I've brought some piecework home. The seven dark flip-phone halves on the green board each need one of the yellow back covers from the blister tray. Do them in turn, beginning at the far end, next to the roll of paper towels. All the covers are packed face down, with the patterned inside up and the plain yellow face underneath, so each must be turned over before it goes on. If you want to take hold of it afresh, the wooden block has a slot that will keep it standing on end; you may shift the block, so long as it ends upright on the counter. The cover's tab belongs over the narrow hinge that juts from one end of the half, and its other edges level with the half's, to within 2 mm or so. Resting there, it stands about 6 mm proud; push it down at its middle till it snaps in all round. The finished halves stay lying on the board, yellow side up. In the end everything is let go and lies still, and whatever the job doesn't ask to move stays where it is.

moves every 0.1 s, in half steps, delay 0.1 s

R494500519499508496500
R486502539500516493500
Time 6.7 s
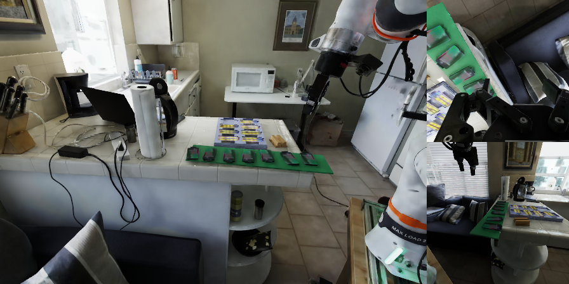C527 R567554394471595490449475417088e686505336

R479502567499528488500
R470500593498536484500
R473496579499528486500
R467496585498530484500
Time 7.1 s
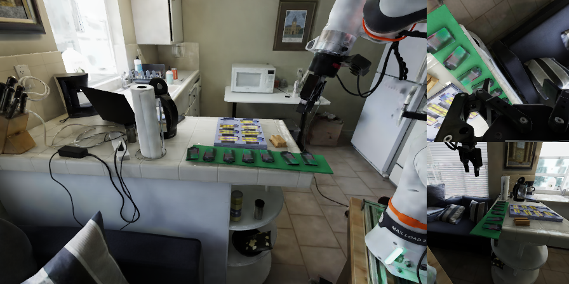C527 R565555401473596491440476424088e681502337

R464494590497534482500
R465492589497534482500
R463492596497536482500
R461494600496538481500
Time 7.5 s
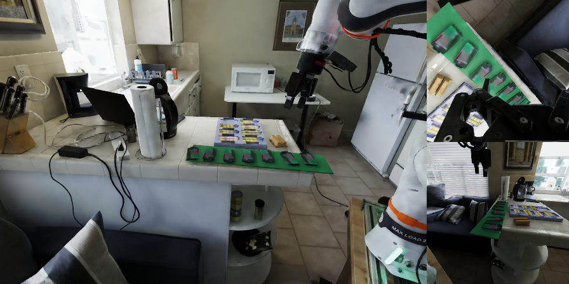C527 R562555412478597493428478434088e670496341

R464494594496536481500
R464494597493538480500
R465494599492538479500
R468494592492536481500
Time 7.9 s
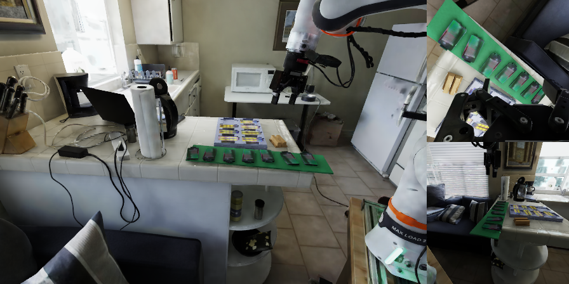C527 R557556425483598494416482449088e658491349

R466494593490536480500
R466494596489538481500
R468492592489536481500
R467492595487538482500
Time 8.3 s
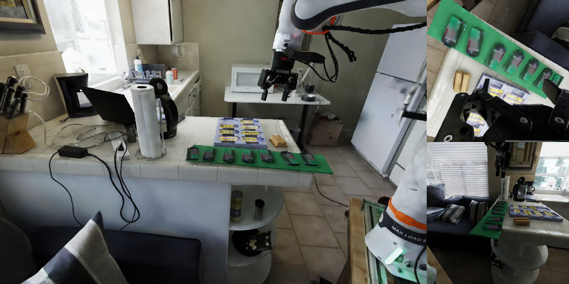C527 R554556436488599492408485463088e648489357

R468492599487538482500
R469492594488536484500
R467492598487536485500
R465492599485538486500
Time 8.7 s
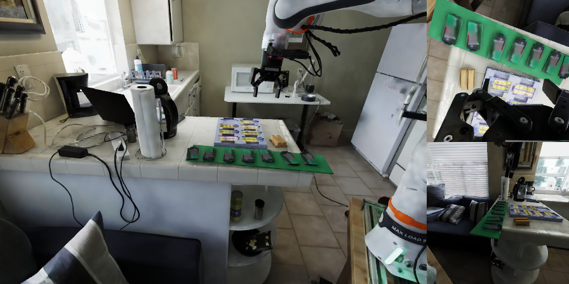C527 R549557450493599487402490482088e635490369

R468492592485536489500
R465492584486534491500
R466492573485530493500
R468490562487526495500
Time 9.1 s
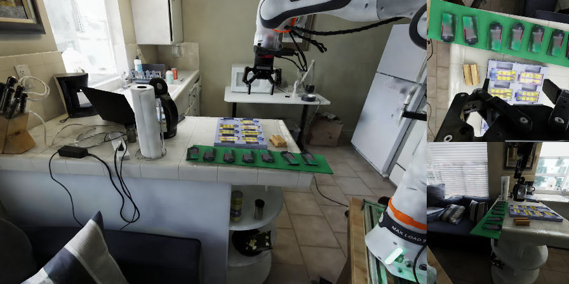C527 R547557461495599484400495497088e626493380

R471488553488524497500
R477486536490518497500
R479486530490514497500
R483486524493512497500
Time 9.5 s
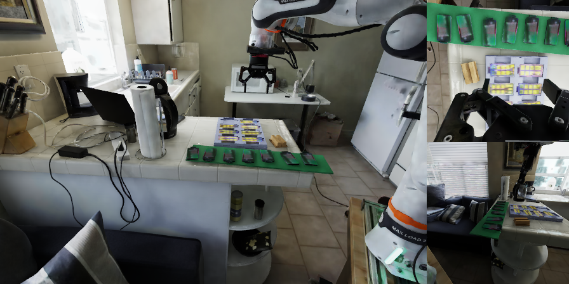C527 R544558469496598479400498509088e619498389

R485488523493512497500
R485490523493512500500
R485490523493514500500
R488490524493514500500
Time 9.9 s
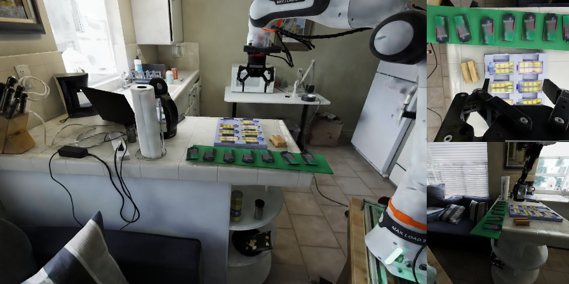C527 R542557472496597478401499513088e616500392

R488490518494512499500
R489490513494508499500
R490490507494506499500
R492490503496506501500
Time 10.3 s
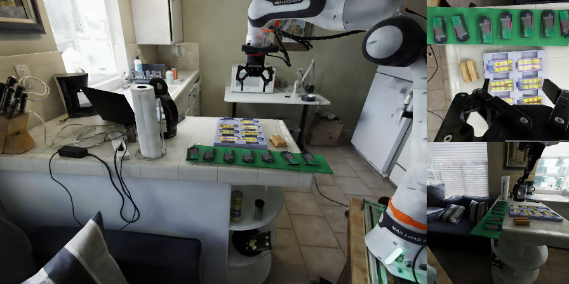C527 R542557474496597477401499516088e615502395

R492490503496504501500
R494490502496504501500
R497492502
R498496504
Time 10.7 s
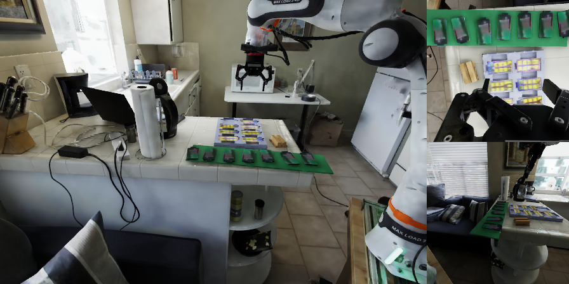C527 R541556474495597475401499517088e614503396

hold
hold
hold
hold
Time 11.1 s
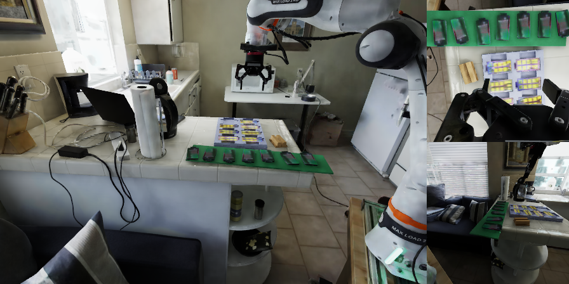C527 R541556475495597475402500518088e613504397

hold
hold
R502508496498492501476
R502518496497482500476
R504534495493466500479
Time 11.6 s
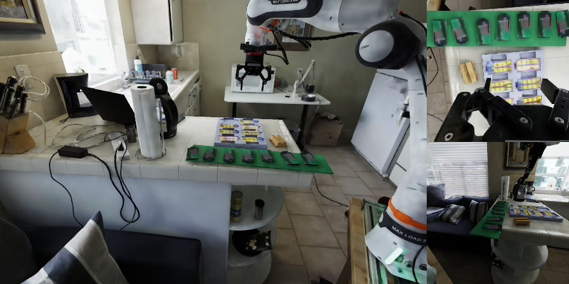C527 R541556475495597474402500517079e613505398

R504548495491454501489
R502556496491446501500
R503558498490444500500
R506556501492442499500
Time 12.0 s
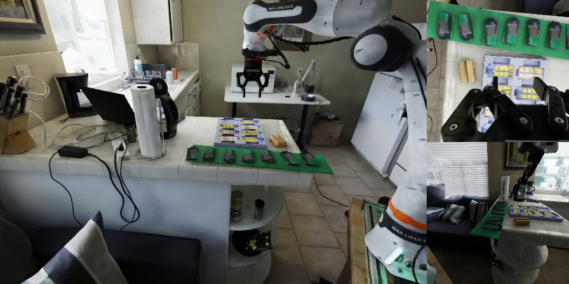C527 R541563473500595469400499498063e611507400

R510554503493440497500
R511554505495440496500
R511554505494440495500
R511552505494440495500
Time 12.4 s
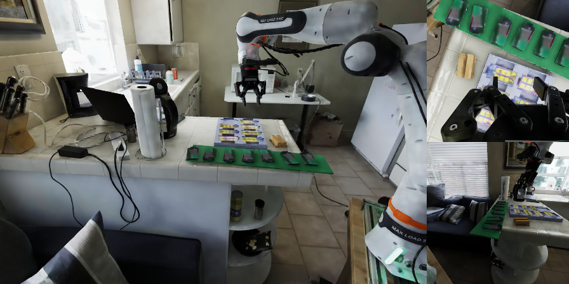C527 R542571472509593465404499472063e607511403

R509552506494438495500
R509552506494438495500
R508552504494438492500
R508552504494438492500
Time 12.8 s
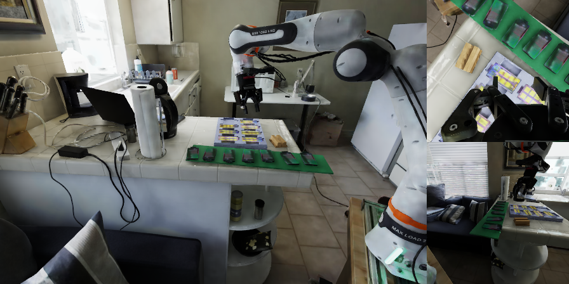C527 R543578471519591464413499450063e604515405

R505552504496438491500
R505552504496438491500
R505550504496438491500
R505550504496438491500
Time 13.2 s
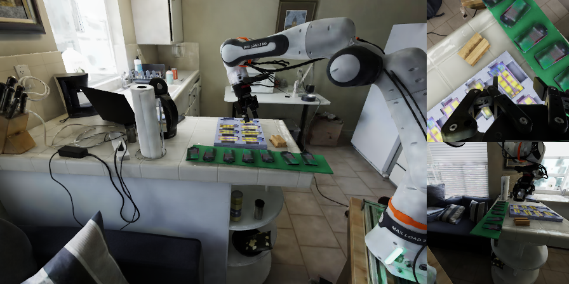C527 R544588471534588468432499426063e600519406

R506552505497438490500
R506554505499438491500
R506554505499440491500
R505540504501452494500
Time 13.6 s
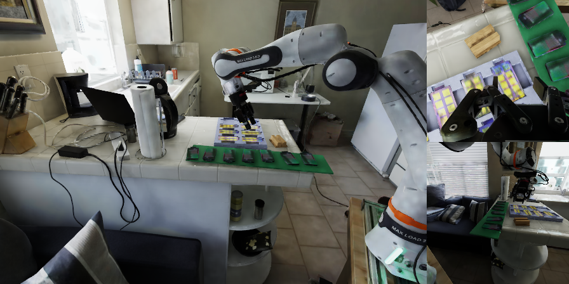C527 R544595470546585475454499411063e596521405

R505534504501456494500
R506528505502460496500
R506526505502462496500
R506522505502464496500
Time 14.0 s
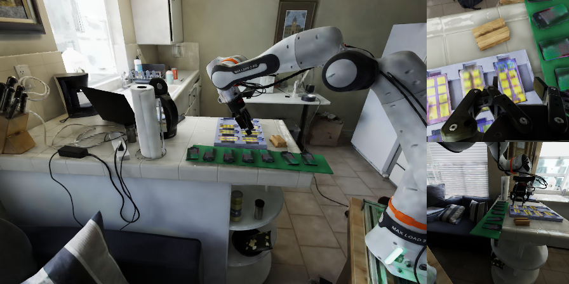C527 R544601471552584483469499405063e595521404

R507516503500470497500
R506514501500472497500
R505514504503470498500
R504516505503468498500
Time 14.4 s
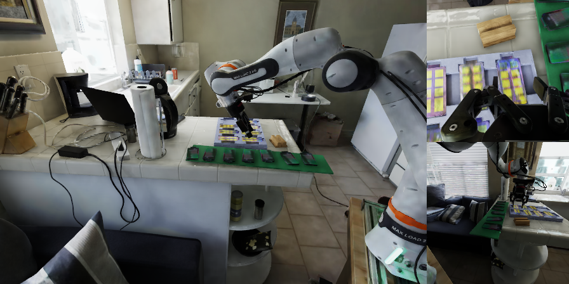C527 R545604471555582487478499402063e594521403

R504512502503472498500
R504504499502478499500
R504498499503482500500
R506494501503484500500
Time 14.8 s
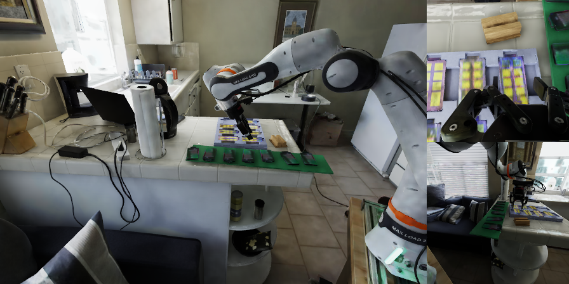C527 R545606471557582490485499401063e594521403

R506494501503486500500
R504494499503486500500
R505496496503488500500
R507500493500492500500
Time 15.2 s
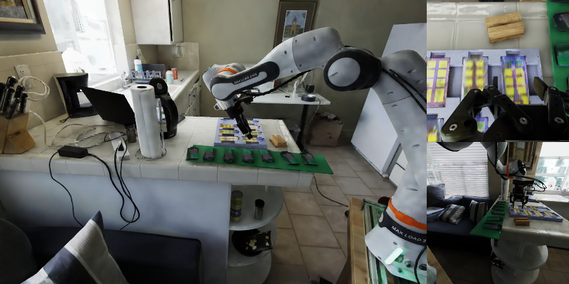C527 R544605472557582494489500401063e594520402

R509504491
R506508495
R504508499
R501506502
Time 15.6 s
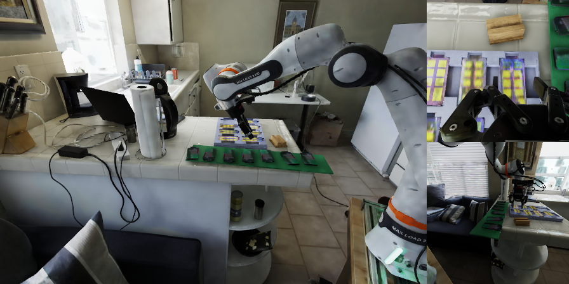C527 R545605471557582496492500400063e595518401

R498502504
R498500504
R498500504
R498500504
R498500504
R498500504
R498500504
R496500505
R495500504
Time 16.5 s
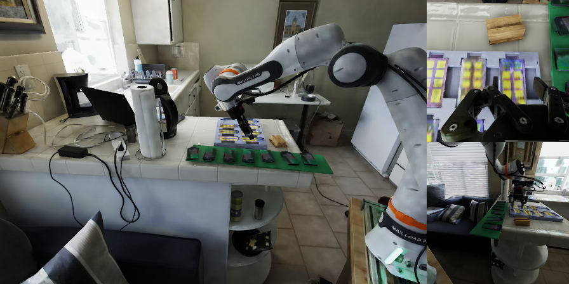C527 R546606471557582495492500400063e595518401

R497500502
hold
hold
hold
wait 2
